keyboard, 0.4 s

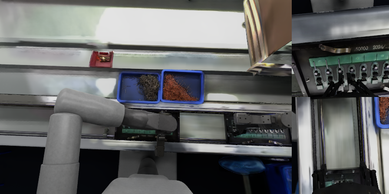R 393 807 62, -48 88 2, 4 0 100, 71. L 58 886 52, -1 100 0, -100 -1 6, 9. Camera 917, -1 97 24, 100 1 0

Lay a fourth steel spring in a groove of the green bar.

L> a27 r21 w49 e1
